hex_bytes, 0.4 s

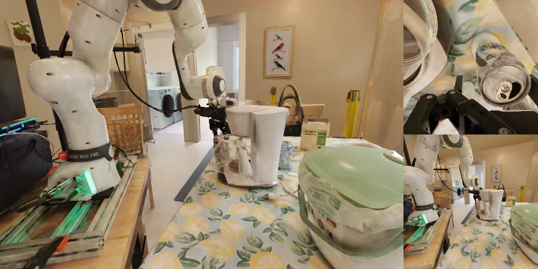R 81 293 937, 7 100 4, -55 0 83, 77. Camera 426, -1 27 96, 100 5 0

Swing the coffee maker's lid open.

8057FF8058028007F920C
